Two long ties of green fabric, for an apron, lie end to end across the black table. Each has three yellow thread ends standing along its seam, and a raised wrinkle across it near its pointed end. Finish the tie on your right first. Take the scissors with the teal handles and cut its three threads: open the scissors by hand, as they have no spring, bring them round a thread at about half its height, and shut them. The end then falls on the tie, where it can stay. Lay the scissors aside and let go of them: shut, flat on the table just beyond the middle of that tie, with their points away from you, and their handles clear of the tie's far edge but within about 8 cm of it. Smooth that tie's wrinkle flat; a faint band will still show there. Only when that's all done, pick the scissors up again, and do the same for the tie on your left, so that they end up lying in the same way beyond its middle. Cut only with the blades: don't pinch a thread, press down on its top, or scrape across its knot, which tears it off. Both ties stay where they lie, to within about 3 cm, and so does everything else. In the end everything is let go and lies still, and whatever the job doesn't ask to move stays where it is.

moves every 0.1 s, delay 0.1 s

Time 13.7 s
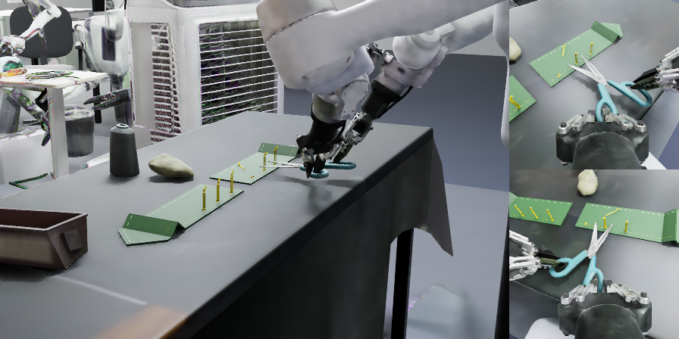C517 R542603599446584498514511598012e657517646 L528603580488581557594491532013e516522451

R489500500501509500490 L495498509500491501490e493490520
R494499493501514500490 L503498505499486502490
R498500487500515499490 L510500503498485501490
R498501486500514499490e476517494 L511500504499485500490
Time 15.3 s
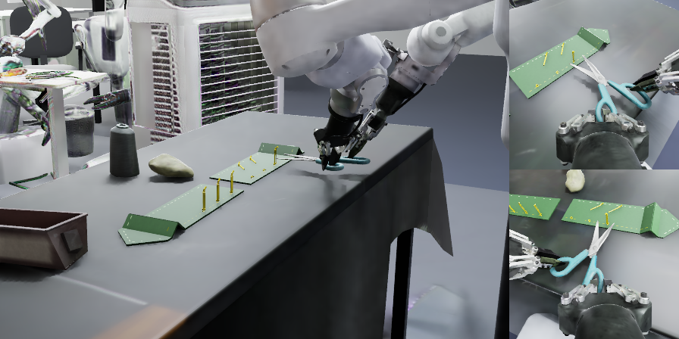C517 R552603608446584498514511598012e670508645 L538603590488581557594491532013e514521464

R498499501
R498499501
R498499501
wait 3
R488499506501498499490 L490500505500499499490
R478498512501497497490 L481501510500497497490
R476497513501500499490 L479499513500495498490
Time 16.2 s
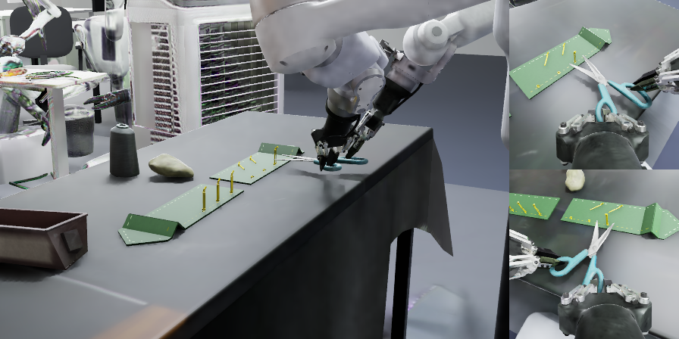C517 R550603609448585497513511599012e668509646 L535603591489581557594490533013e513520466

R480498510500503500490 L484499512500495500490e497492515
R490499500500509500490 L497500508499491500490e499498519
R496499493501514500490 L506500505499487501490
R501500486501514499490e482509500 L513501503499485501490
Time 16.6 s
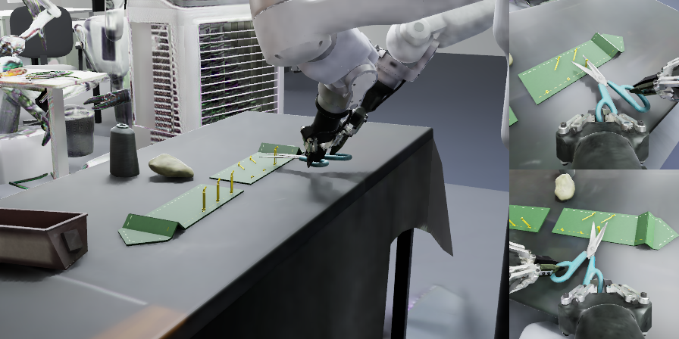C517 R543602613448585503522510597011e661512646 L530602595482582555589490544013e513520471

R501501485501514499490e479510500 L514502503499485500490
R500500490501507499490 L509501502499492499490
R501501494 L505501501
R500500496 L502500501
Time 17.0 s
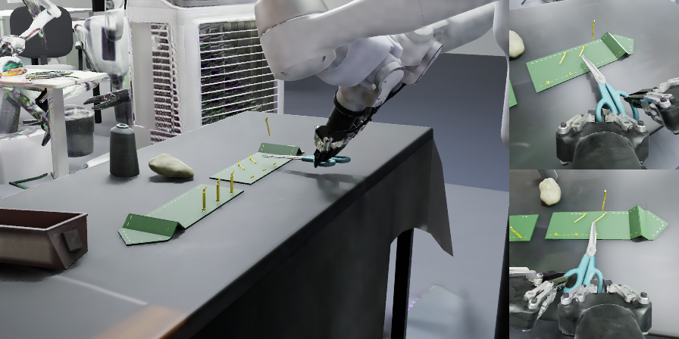C517 R543602610450586512537508592011e655516646 L534603596473582550581491557013e515525478

R501500496 L502501501
R501500496 L503501501
R501500496 L503500501
R501500496 L502500501
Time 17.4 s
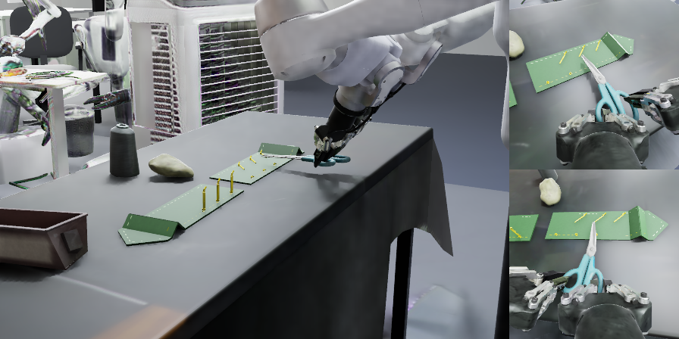C517 R543602610450586512537508592011e655516646 L534603596473582550581491557013e515525478

R500500497
R500500497
R500500497
R500500498
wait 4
L501500500500500500514
L501500500500500500509
L501500500500500500507
R500500502
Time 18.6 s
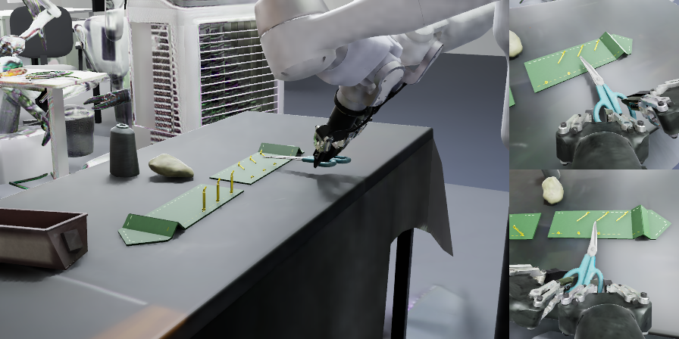C517 R543602608450586511536509593011e655516646 L534603596474582551582491557021e515525478

R500500502
R500500502
L501488496
L503477493
R485499512 L495472475501498501500
R471498521501500501490 L486476456501496501500
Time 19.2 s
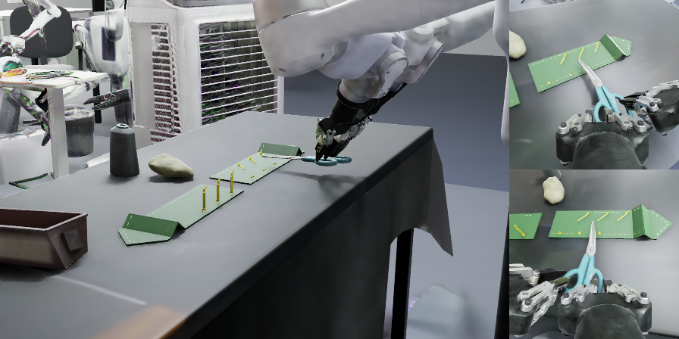C517 R542602608450586511536509593011e654516646 L535597593474582550581491558021e514523475

R454494532502500503490 L483486443500494501500e501495442
R448495537502500502490 L486489442500494501500e506498441
R443495540502500502490 L491494440500495501500
R442495542503500502490 L490494440500495501500
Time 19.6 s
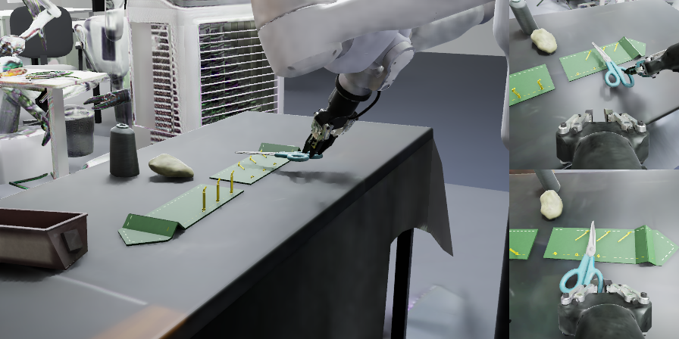C517 R525602617448585510533509594011e644518646 L529591573469581550577491563021e515520454

R443497542503500502490 L492496439499495500500
R443498541502500502490 L492497439499495500500
R444501542502500502490 L493498443500495500500e528488440
R444502543502500502490 L494500446499495500500e532488443
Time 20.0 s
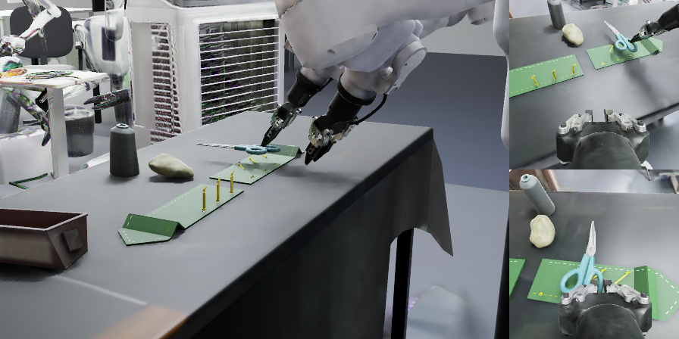C517 R502601630445583510530509595011e629519643 L526588550465580548573491568021e522514431

R451508540e456493488 L495500455499495500500
R457512537502502501490e456491485 L495500463499496501500
R471515530503502500490 L497501479
R483518522 L500502491
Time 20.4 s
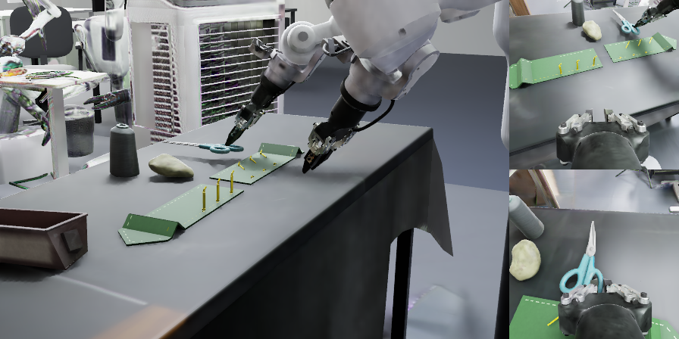C517 R482605641443582510529508595011e613518638 L524587534462580546569492572021e531509414

R494515514 L500502497
R500510509 L499502497
R502505507501501500514e497493501 L499502497
R502502505500500500510e498491502 L499502497
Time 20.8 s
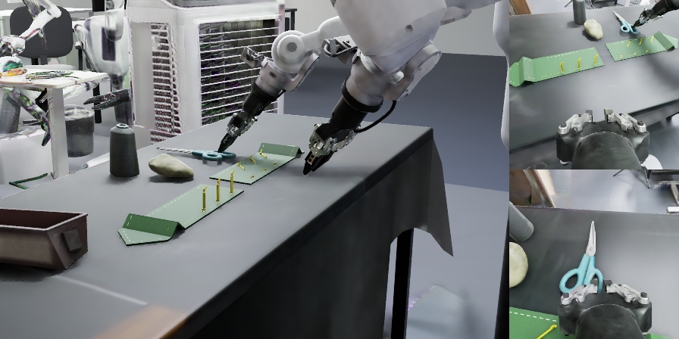C517 R479609644444582511530508595011e607519635 L524588534462580546569492572021e532509413

R502501506501500499508 L499501498
R502500507 L499501498
R502500505
R502500505
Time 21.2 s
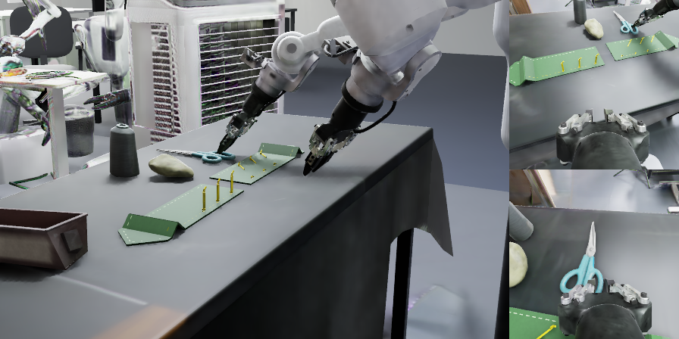C517 R479610644444582511530508595020e607517635 L524588533462580545569492572021e532508413

R502500504
R504493503
R506485502
R505478499
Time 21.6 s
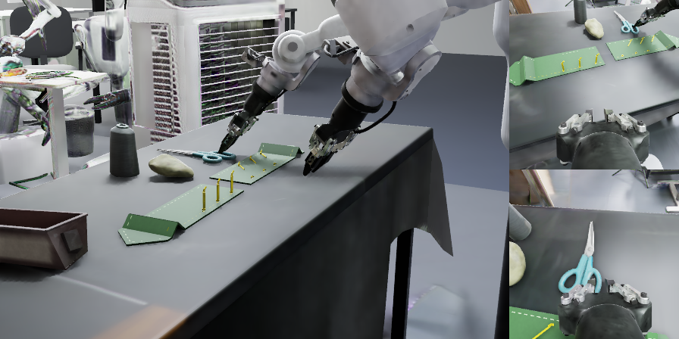C517 R481608645444582512530507595020e608516636 L524588533462580545569492572021e532508413

R504476497
R525476500501489498480e523470518
R547477503502478496480e537457524
R564486515505474494487
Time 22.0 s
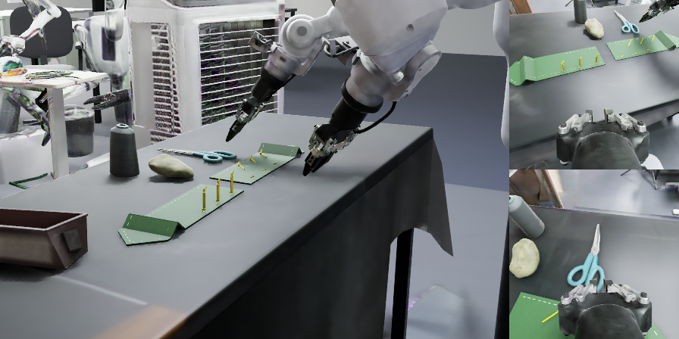C517 R487600644445583506519506598007e615509641 L524588533462581545569492572021e532508413

R567496512504474493500
R560502507503476493500
R552502509503479495500
R528501505502489498500e513483503
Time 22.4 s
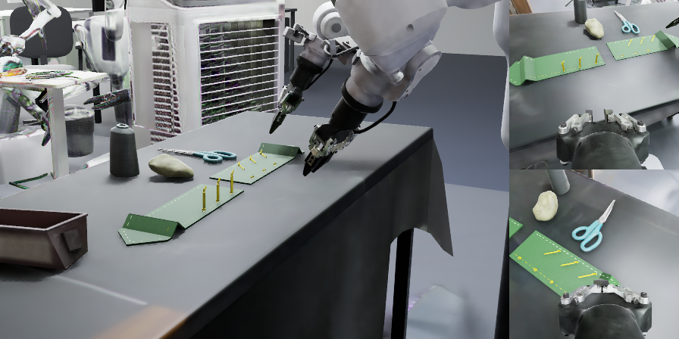C517 R512598648453588491483501599000e630496647 L524588533462581545569492572021e532508413

R510500503e503490501
R500499498
R499499497
R499500498
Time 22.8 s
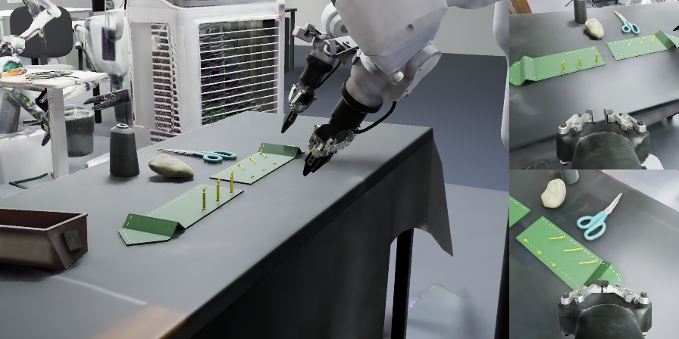C517 R517598649454588490478500598000e633493648 L524588533462581545569492572021e532508413

hold
hold
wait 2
R499509498
R498517497
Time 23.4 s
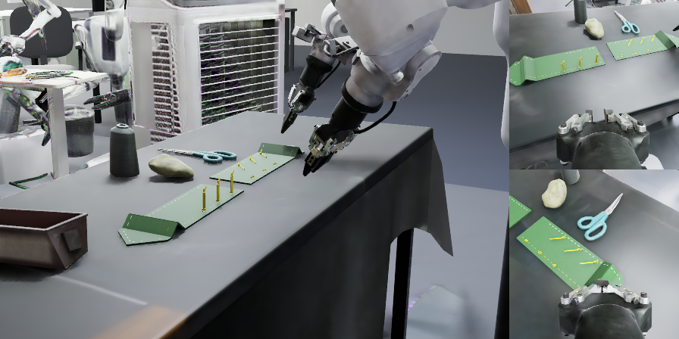C517 R517598649454588490478500597000e632493648 L524588533462581545569492572021e532508413

R501521498
R502519501
R502517503e491499498
R502515503e490497498
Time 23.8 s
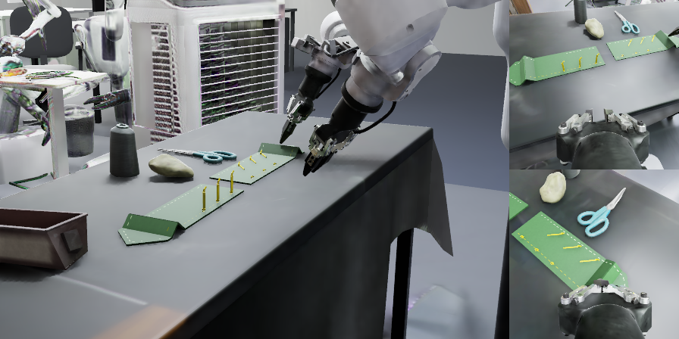C517 R516605648454588490478500597000e630495647 L524588533462581545569492572021e532508413

R504512504
R504510503
R505506506
R506504509
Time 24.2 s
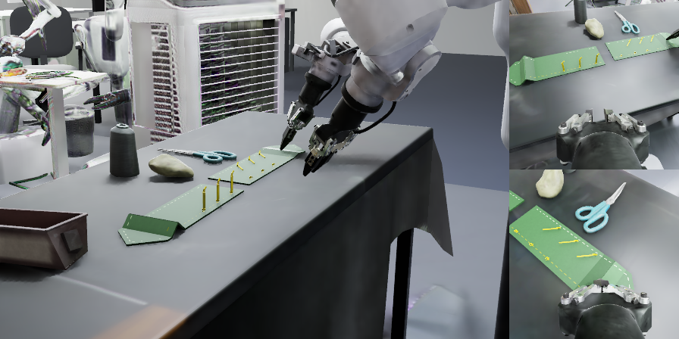C517 R517609649454588490478500597000e628495647 L524588533462581545569492572021e532508413

R507501513
R508501516e501495500
R509494518e503491501
R509487520
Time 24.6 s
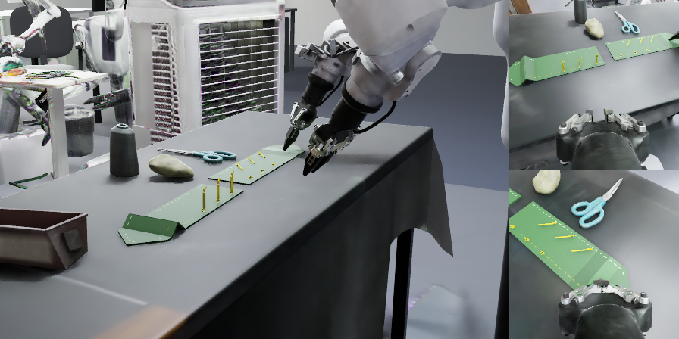C517 R519609653454588489477500597000e629494647 L524588533462581545569492572021e532508413

R488475510499507502514
R468469501499513504511
R446473483498514506519
R437483474497515506512
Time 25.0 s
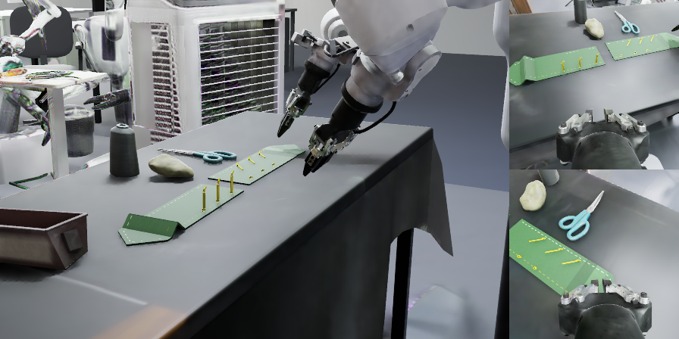C517 R512600656450587495490500600011e627492647 L524588533462581545569492572021e532508413

R437497472497515506508
R440503475498515506500
R454512481498513504500
R466517487498510503500e469516484
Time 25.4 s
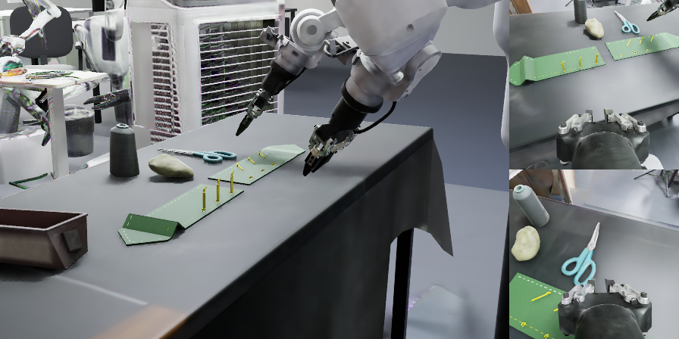C517 R488599646443582504512504599020e614498642 L524588533462581545569492572021e532508413

R484513497499506502500e483507491
R497506501
R502501505
R501500504
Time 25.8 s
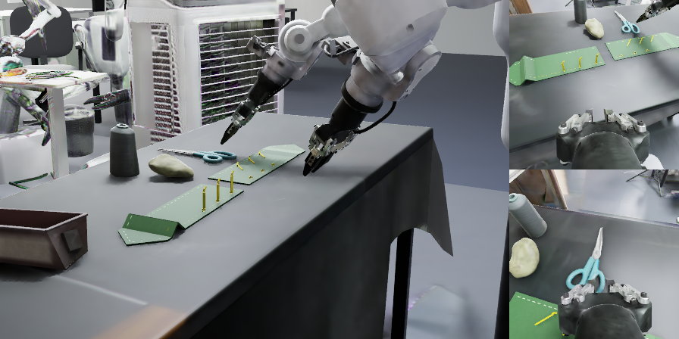C517 R481602643442581507518505598020e607501638 L524588533462581545569492572021e532508413

R501500503
R501500503
R501500502
hold
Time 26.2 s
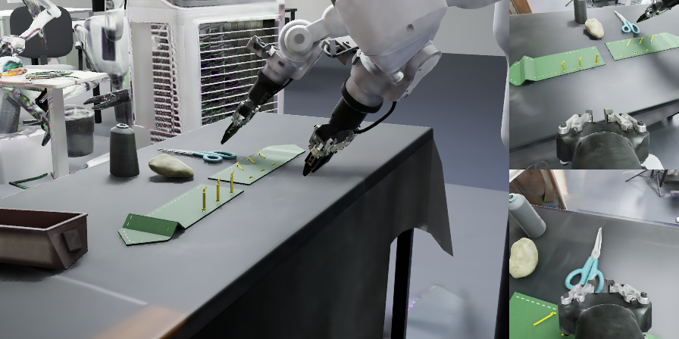C517 R482602644442581507519505598020e607501639 L524588533462581545569492572021e532508413

hold
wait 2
R497508501
R494516502
R495520499
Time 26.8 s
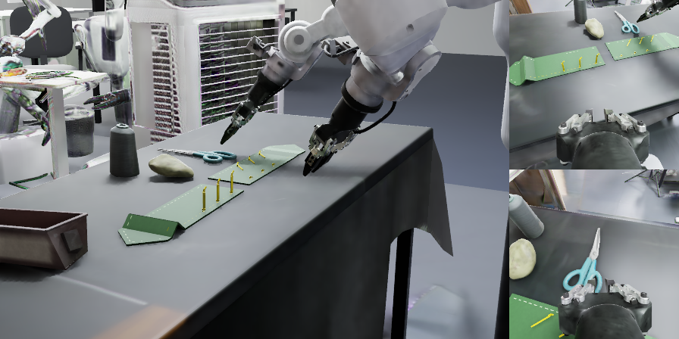C517 R481604645441581507519505598020e606502638 L524588533462581545569492572021e532508413

R496517498
R497510499
R498506499
R498503498
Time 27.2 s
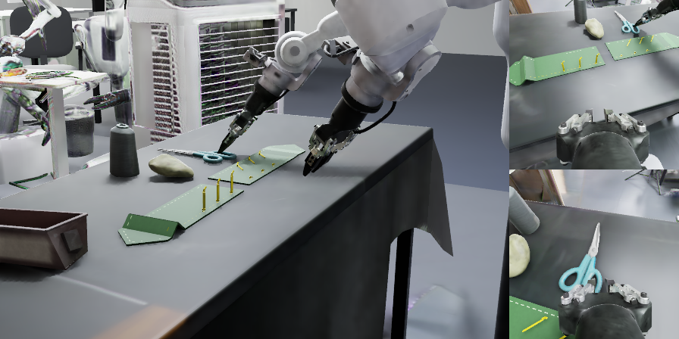C517 R480609645442581507519505598020e603505636 L524588533462581545569492572021e532508413

R499502497e494495497
R499502497500500499480e495495498
R499500499501499499480
R499499498500499500487
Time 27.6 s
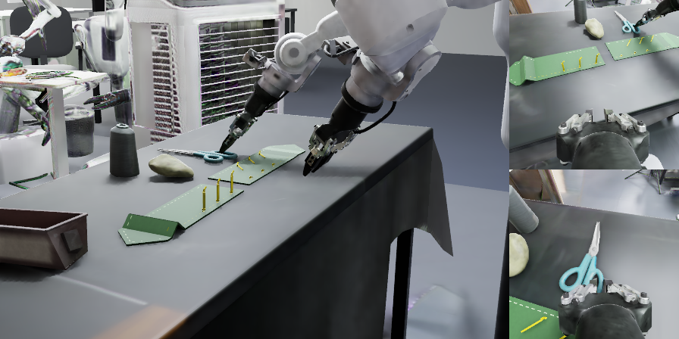C517 R480610645442581507519505598012e602504635 L524588533462581545569492572021e532508413

R499499498500500500489
R499500498500500500489
R499500498500500500489
R499500498
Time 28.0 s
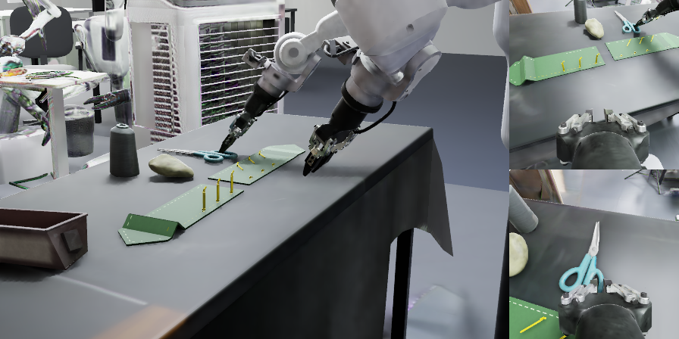C517 R479610645442581508519505598012e602504635 L524588533462581545569492572021e532508413

hold
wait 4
R500491500 L502501501
R500483500 L505501502
R514474490500499501490 L507502504
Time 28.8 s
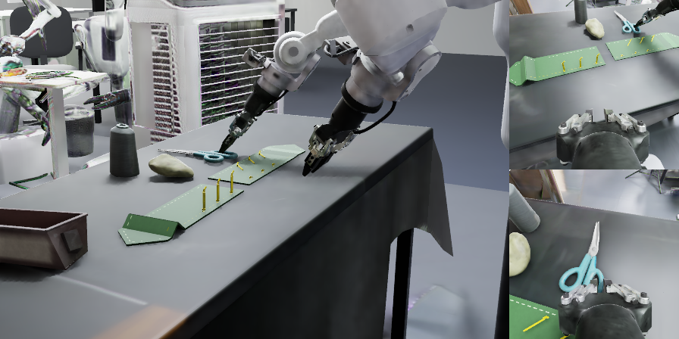C517 R480609644443582507519505598012e603503636 L524588533461581545569493572021e532509413

R530471480500498500490 L508502506
R543479466499497499490 L508503507
R545485459498497499490 L508503507
R548492454498497499490 L507503507
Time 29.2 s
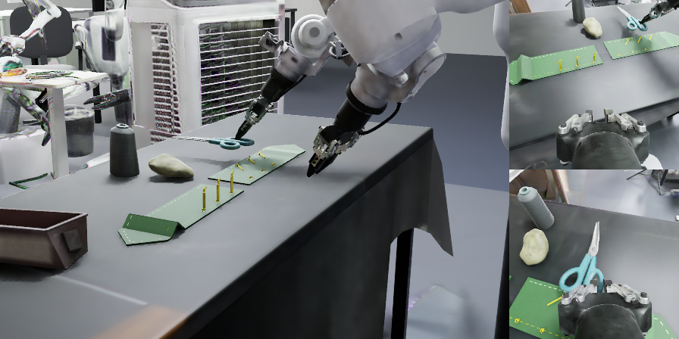C517 R492600636443582506518505598012e614497642 L526589535461581545569493572021e530511416

R548494454 L505504507
R548497451499497499490 L505504508
R547499450499496498490 L504505509
R544499450499497499490e525510505 L504504509
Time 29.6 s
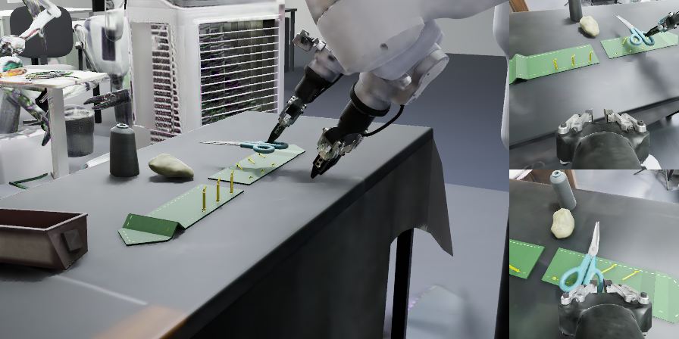C517 R510597618444583504515505599012e627495647 L528590537461581545569493572021e528514420

R543500448499497499490e522514504 L503504508
R540502444498497499490 L503504508
R536502442498497499490 L502504508
R531504440498497499490 L502504507501501499500e499506504
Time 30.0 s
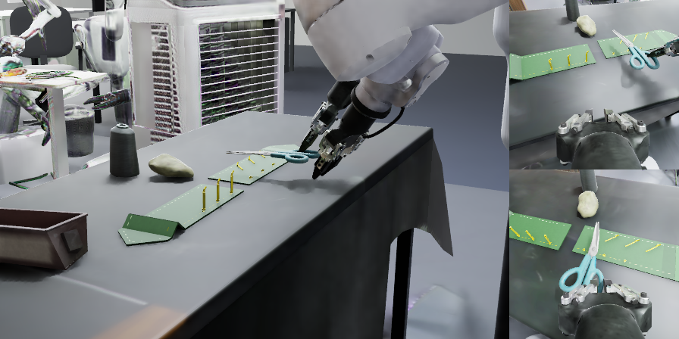C517 R526597599445583502512506599012e632498648 L529592541461581545569493572021e527516423

R527506437499497498490 L502504506e500506503
R517507437499497498490e471526490 L501503506
R508506438499496498490e466530486 L501503507
R499504449498497499490 L501502506
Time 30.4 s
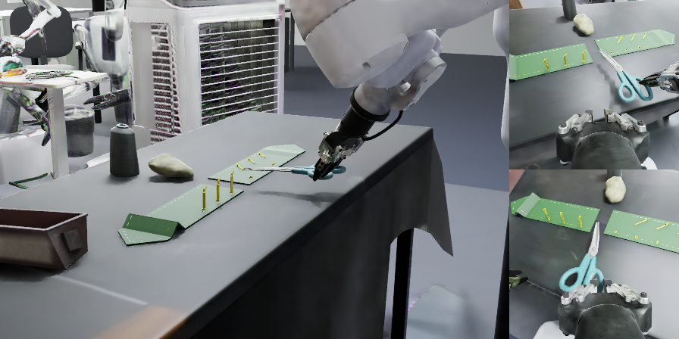C517 R535599575447585500509506599012e624505645 L529593543462581546569492572021e526518425

R493503459 L501502506
R494502481 L501501504
R497501494 L500501502
R499501503
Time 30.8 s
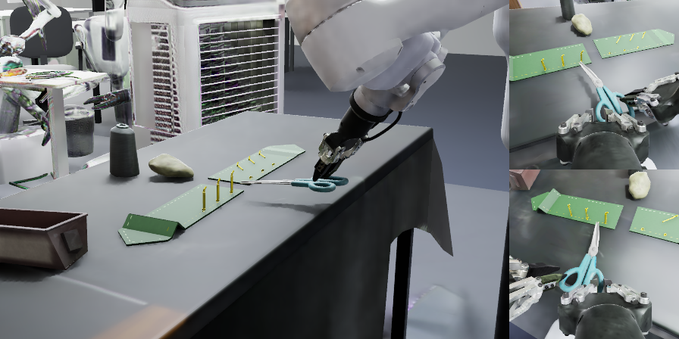C517 R533600562447585497506507600012e614511640 L529594544462581546569492572021e525519427

R499501502
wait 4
L499507503500499500500
L498515506500497500500
L498518504
L498516502
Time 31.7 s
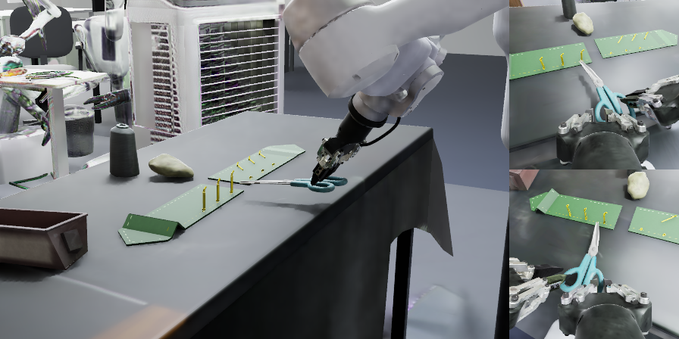C517 R533601562447585497507507599012e614511640 L528597546461580545568491573021e525521429

L498510501
L499506501
L500503501
hold
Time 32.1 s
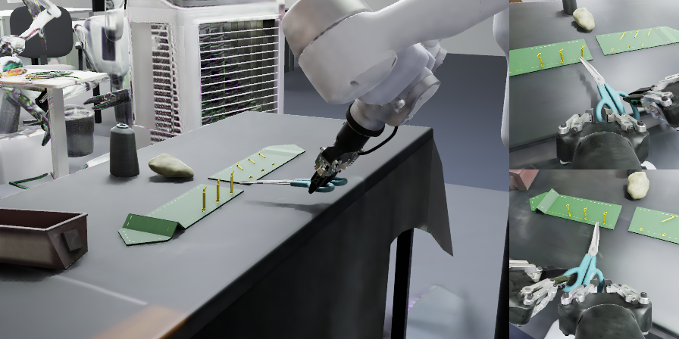C517 R533601562447585497507507599012e614511640 L528601547461580545567491574021e525523430

L501501500500500500479
L501501500500500500479
L501501499500501500487
L500500499500500500488
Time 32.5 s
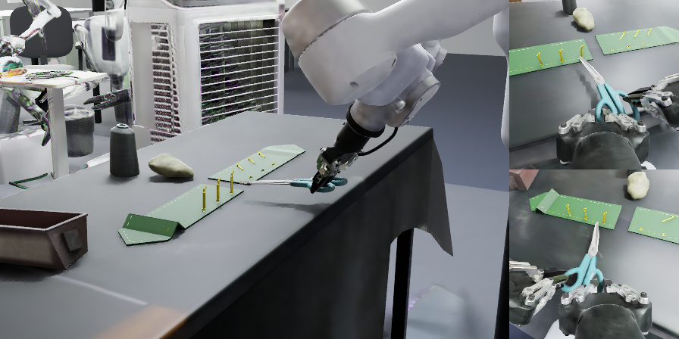C517 R533601562447585497507507599012e614511640 L528601547461580545567491573013e525523431

L500500499500500500488
hold
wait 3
R497501506500495500490 L493502499500508500490
R494503512499490500490 L486504499501516500490
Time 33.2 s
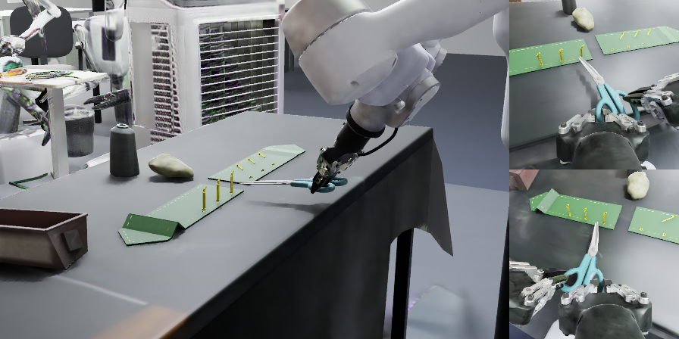C517 R533601563447585497505507600011e615510641 L528601547462580546569491572013e525522429

R490503515499488501490 L479503499501519500490
R490503515499488501490 L478503499501519500490
R484501513500493501490 L475501504501510500490
R478499511 L473499508
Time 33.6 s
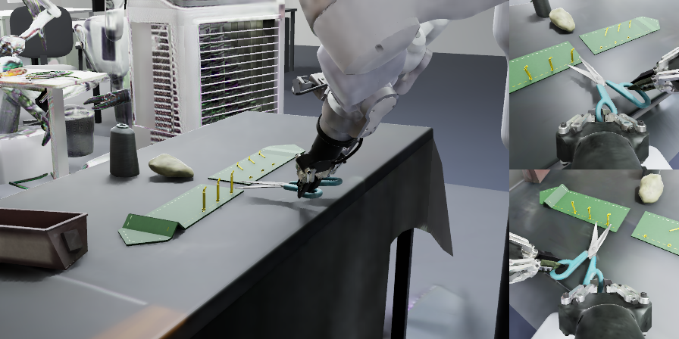C517 R530603568448584487490509599011e620506644 L521603547476580555585490552013e528514421

R478499507500502500490 L476498509500498501490
R480499505500504500490 L480498509500496501490
R490499498501509500490 L492498508499490501490
R497499493501514500490 L501498507499486501490
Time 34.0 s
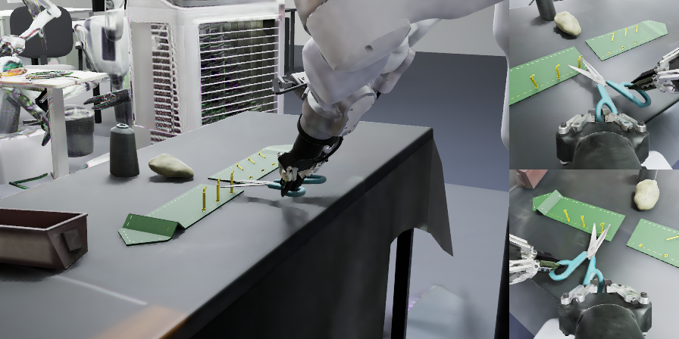C517 R522602570447584490494508599011e617507642 L514603549474580554582490556013e526514424

R503500487501514499490e484522489 L509499506499485501490
R502500486501514499490e483524487 L509499507499485501490
R503501490500508499490 L507499504500492501490
R504501493 L505499502e502509502
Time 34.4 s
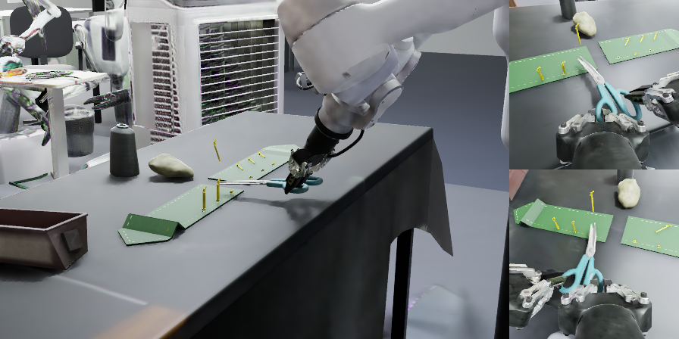C517 R522602568447585502514506599011e611513639 L516603551462581546570492571013e524521431

R516500488499497500490 L514498490501502500490e509502485
R528499480499493500490 L525498479501505499490
R521501475499488500490 L515500469501510499490
R506501475499484500490 L498500464501514499490
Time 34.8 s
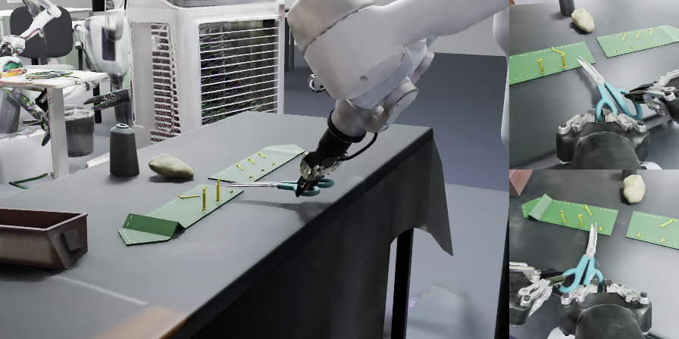C517 R528602563447585499508507599011e612514639 L522603546465580548573491568013e527520425

R490500480498484500490 L482498468501513500490
R481500485498485500490e495497498 L473497475501512500490
R486500493500492500490e496501498 L480497488501507501490
R494499498 L490497497
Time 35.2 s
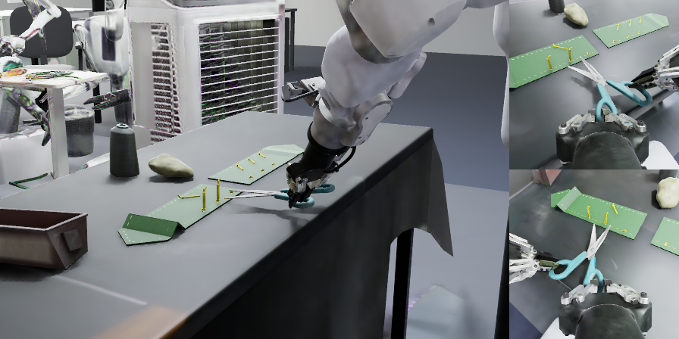C517 R525602556448584486488509599011e611512639 L517604534475580554584490554013e535508410

L497498501
L498498501
L498498502
L498498502
L498498501
L498498501
L499499501
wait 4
R491502502498502501490 L489498505498500500490
R481502505496504501490 L479497509496499501490
